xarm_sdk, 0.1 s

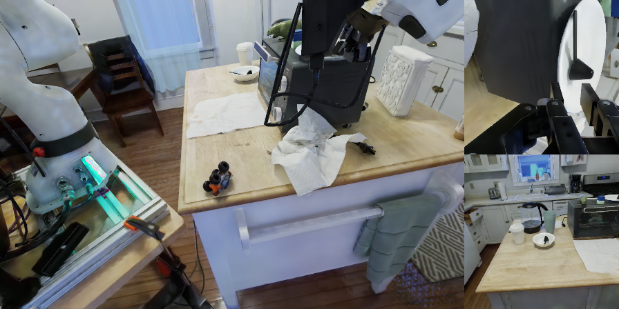R 462 -461 268, 66 48 -58, 47 34 81, 23. Camera -32 -646 390, 52 60 -61, 69 -71 -11
arm.set_servo_cartesian([461.9, -460.6, 268.1, 125.4, -0.1, 125.6])
arm.set_gripper_position(221)

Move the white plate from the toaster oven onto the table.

arm.set_servo_cartesian([478.1, -447.7, 238.3, 123.2, -0.1, 125.6])
arm.set_gripper_position(214)
